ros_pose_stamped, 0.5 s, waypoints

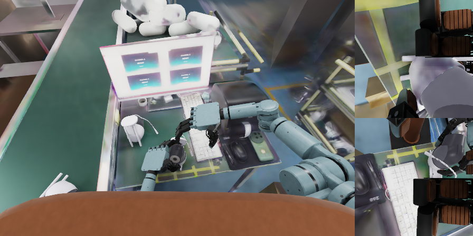R 427 -80 170, -18 -24 -96, -48 -83 29, 122, tips -78 -50 122, -114 -187 106, -89 -199 102, -14 -81 62, 6 -92 53. L 393 17 48, -2 -60 -80, 97 16 -15, 79, tips -68 67 111, -94 164 114, -68 172 112, -12 82 61, 8 92 53. Base. Camera 62 3 776, 62 2 -79, 1 -100 -1
right_pose: {position: {x: 0.4269, y: -0.0805, z: 0.1695}, orientation: {x: 0.954, y: -0.260, z: -0.055, w: 0.139}}
right_gripper: {position: 0.1216}
right_thumb: {thumb_x: -0.0780, thumb_y: -0.0500, thumb_z: 0.1217}
right_index: {index_x: -0.1141, index_y: -0.1868, index_z: 0.1063}
right_middle: {middle_x: -0.0893, middle_y: -0.1991, middle_z: 0.1022}
right_ring: {ring_x: -0.0141, ring_y: -0.0813, ring_z: 0.0616}
right_little: {little_x: 0.0055, little_y: -0.0916, little_z: 0.0527}
left_pose: {position: {x: 0.3930, y: 0.0167, z: 0.0483}, orientation: {x: 0.595, y: 0.739, z: -0.254, w: 0.188}}
left_gripper: {position: 0.0795}
left_thumb: {thumb_x: -0.0685, thumb_y: 0.0671, thumb_z: 0.1110}
left_index: {index_x: -0.0939, index_y: 0.1645, index_z: 0.1139}
left_middle: {middle_x: -0.0678, middle_y: 0.1719, middle_z: 0.1121}
left_ring: {ring_x: -0.0121, ring_y: 0.0824, ring_z: 0.0610}
left_little: {little_x: 0.0083, little_y: 0.0916, little_z: 0.0527}
base: {forward: 0.0000, left: 0.0000, turn_left: 0.000}

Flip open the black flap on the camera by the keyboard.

right_pose: {position: {x: 0.4275, y: -0.0812, z: 0.1653}, orientation: {x: 0.954, y: -0.261, z: -0.057, w: 0.139}}
right_gripper: {position: 0.1233}
right_thumb: {thumb_x: -0.0775, thumb_y: -0.0507, thumb_z: 0.1214}
right_index: {index_x: -0.1130, index_y: -0.1851, index_z: 0.1074}
right_middle: {middle_x: -0.0886, middle_y: -0.1979, middle_z: 0.1030}
right_ring: {ring_x: -0.0141, ring_y: -0.0814, ring_z: 0.0617}
right_little: {little_x: 0.0055, little_y: -0.0917, little_z: 0.0528}
left_pose: {position: {x: 0.3921, y: 0.0159, z: 0.0482}, orientation: {x: 0.598, y: 0.736, z: -0.259, w: 0.185}}
left_gripper: {position: 0.0342}
left_thumb: {thumb_x: -0.0695, thumb_y: 0.0668, thumb_z: 0.1114}
left_index: {index_x: -0.0942, index_y: 0.1651, index_z: 0.1138}
left_middle: {middle_x: -0.0676, middle_y: 0.1714, middle_z: 0.1122}
left_little: {little_x: 0.0083, little_y: 0.0916, little_z: 0.0528}
base: {forward: -0.0001, left: 0.0002, turn_left: 0.001}
